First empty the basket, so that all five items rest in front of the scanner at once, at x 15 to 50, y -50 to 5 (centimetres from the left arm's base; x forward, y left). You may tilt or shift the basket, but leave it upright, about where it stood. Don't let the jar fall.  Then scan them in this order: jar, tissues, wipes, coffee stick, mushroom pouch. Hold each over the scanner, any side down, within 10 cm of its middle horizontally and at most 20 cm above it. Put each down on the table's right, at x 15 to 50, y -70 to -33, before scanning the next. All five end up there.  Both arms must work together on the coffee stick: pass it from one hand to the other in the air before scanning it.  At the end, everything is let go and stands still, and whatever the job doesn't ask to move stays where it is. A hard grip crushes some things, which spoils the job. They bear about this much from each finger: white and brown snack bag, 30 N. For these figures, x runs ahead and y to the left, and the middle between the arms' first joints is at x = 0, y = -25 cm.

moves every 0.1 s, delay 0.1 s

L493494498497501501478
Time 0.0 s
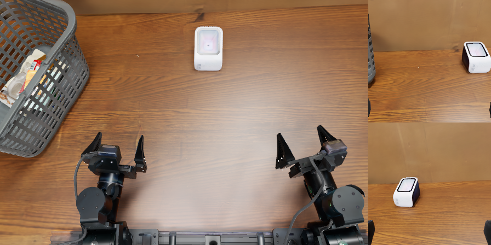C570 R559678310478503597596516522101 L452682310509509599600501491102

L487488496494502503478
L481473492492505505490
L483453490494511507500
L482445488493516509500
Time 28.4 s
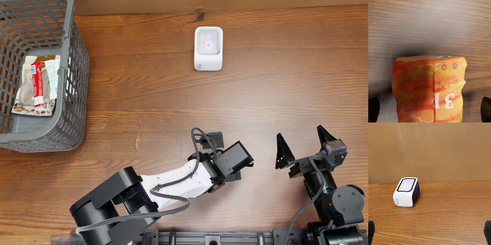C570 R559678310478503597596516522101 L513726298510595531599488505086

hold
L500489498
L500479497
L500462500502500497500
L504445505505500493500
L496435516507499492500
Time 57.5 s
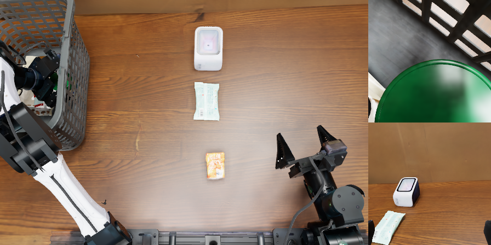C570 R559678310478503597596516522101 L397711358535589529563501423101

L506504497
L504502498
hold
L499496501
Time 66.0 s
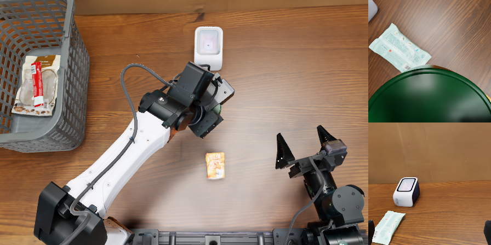C570 R559678310478503597596516522101 L507688324534588533562506422067

L512539492494497503500
L513542494495497502500
L515548493495497502500
L508552491494497503500
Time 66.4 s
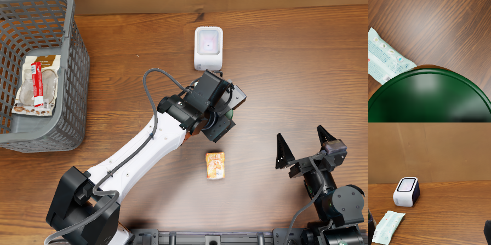C570 R559678310478503597596516522101 L515696323536588531562502421067

L501548492495497504500
L496541494496497504500
L496536494497498504500
L495529494497498504500
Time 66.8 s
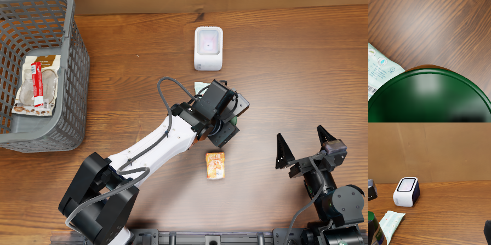C570 R559678310478503597596516522101 L518707322535589529563500422067

L494527494498498504500
L494526494498498503500
L494526494498499504500
L493527493497499504500
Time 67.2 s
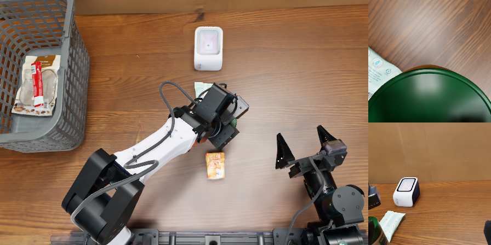C570 R559678310478503597596516522101 L518711322536589529563500422067

L494526494497499504500
L494526494498499504500
L494524494498499504500
L493521493497499504500
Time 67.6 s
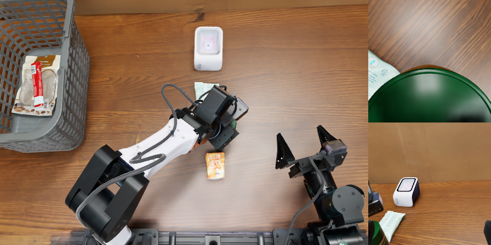C570 R559678310478503597596516522101 L518714322536589529563500422067

L493518493497499504500
L493516494498499504500
L493516494498499504500
L493516494498499504500
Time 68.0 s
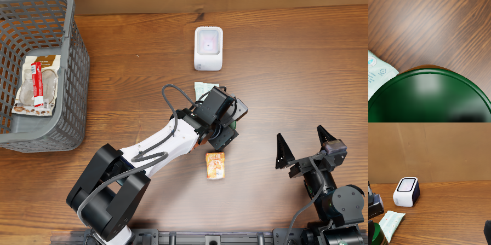C570 R559678310478503597596516522101 L518715322535589528563500422067

L494513495498499503500
L496508498
L498503500
hold
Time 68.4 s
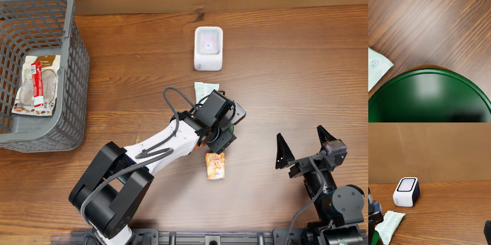C570 R559678310478503597596516522101 L516718320533591526563499422067

hold
hold
hold
hold
L500500500500500500516
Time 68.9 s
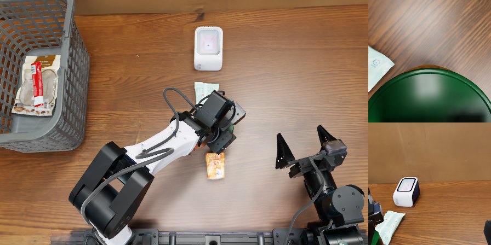C570 R559678310478503597596516522101 L516718320533591527563500423067

L500500500500500500516
L500500500500500500510
hold
hold
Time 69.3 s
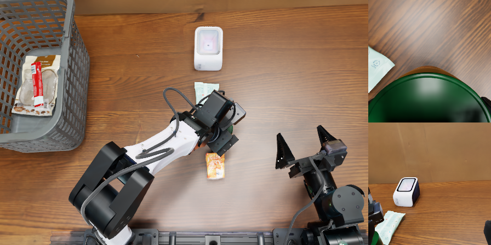C570 R559678310478503597596516522101 L516718320533590527563500423082

hold
L498490498
L496480497
L493464496
L495445501504499497500
L488429509507498496500
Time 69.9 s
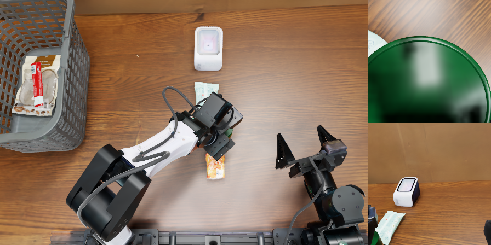C570 R559678310478503597596516522101 L513717316528594521563498423082

L480423515509496495500
L466430520509494496500
L455437524509493497500
L449444525509493499500
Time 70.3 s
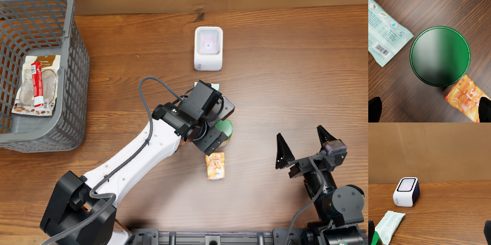C570 R559678310478503597596516522101 L504699317528593525568500426082

L447446524509494499500
L447445523509494499500
L447445522509495499500
L448445521510496499500
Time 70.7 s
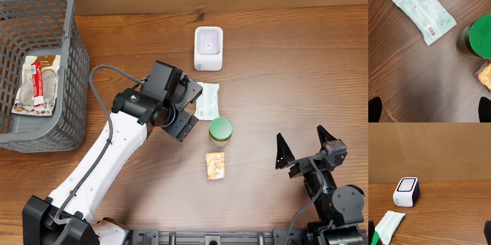C570 R559678310478503597596516522101 L485687323521593530576503435082

L448446519510496499500
L447446518509496500500
L447446517509496500500
L447447518509497500500
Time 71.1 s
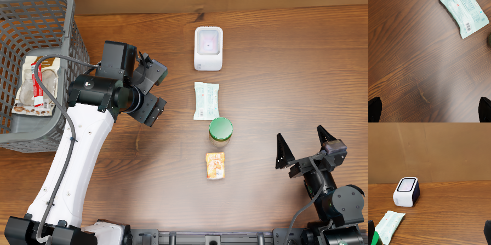C570 R559678310478503597596516522101 L466675329516592536583507444082

L447452517508497500500
L453462516506497501500
L459470514505497501500
L463473513505497501500
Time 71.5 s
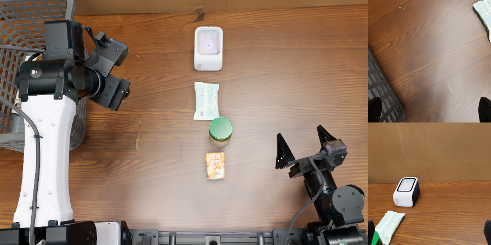C570 R559678310478503597596516522101 L449662334511590542587511453082

L475480509504499500500
L473481509504498500500
L469482508504496500500
L460479511505493501500
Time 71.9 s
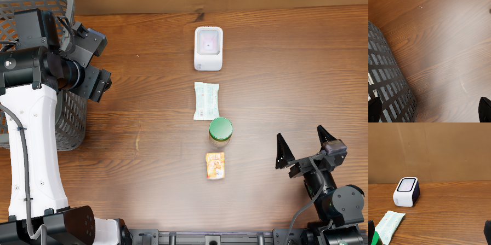C570 R559678310478503597596516522101 L438657337507589544590513458082

L472483507504496501500
L471485507503495501500
L466487507503493502500
L456486510504490502500
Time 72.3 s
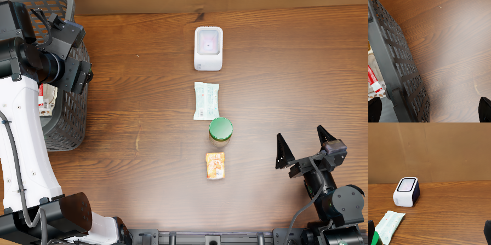C570 R559678310478503597596516522101 L428654340502589546593515466082

L467489506503492502500
L466491506502491503500
L462491506502490503500
L453491508503486504500
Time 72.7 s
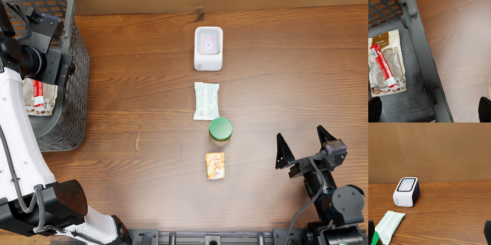C570 R559678310478503597596516522101 L418653343497588548595518475082

L464493504502489503500
L465498505502489502500
L462501507502488501500
L454505509502485501500
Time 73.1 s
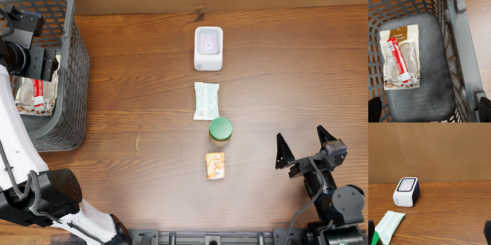C570 R559678310478503597596516522101 L407654345489587547597520485082

L465503506502489500500
L470509506502490499500
L471513507502490498500
L467523508501489497500
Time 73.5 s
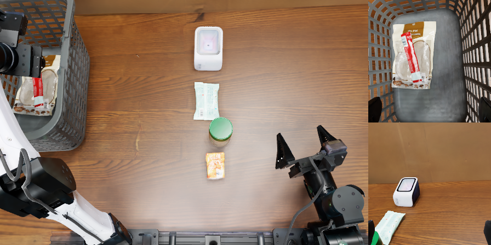C570 R559678310478503597596516522101 L397658349485587546598519496082

L475522503499491496500
L480529502498493495500
L482533503498493494500
L480541504497493493500
